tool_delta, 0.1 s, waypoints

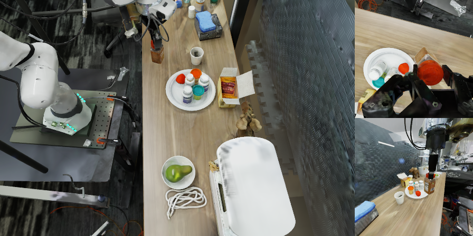R -87 725 689, 2 100 2, -30 -1 95, 44. Camera 931, 0 89 45, 100 0 0

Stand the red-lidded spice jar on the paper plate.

R480452498502502517459
